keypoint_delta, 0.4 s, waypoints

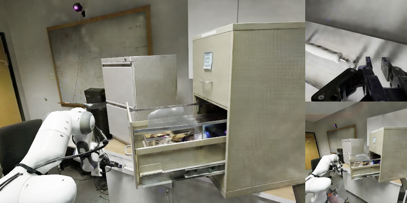R -289 760 1162, 71 58 39, -66 38 64, 20. Camera 662, -1 24 97, 100 6 0

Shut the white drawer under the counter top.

R512501523496502506501498499
